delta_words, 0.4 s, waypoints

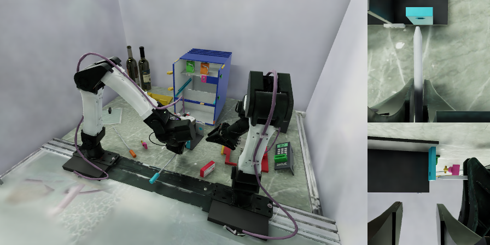R 115 547 661, -59 78 20, -33 0 -94, 26. L -13 593 635, 36 71 60, 84 3 -54, 5. Camera 627, 0 58 82, 100 0 0

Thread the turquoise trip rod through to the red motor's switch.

R right 0 tipaway 0 close 1 L right 6 down 3 near 1 tipnear 1 close 5
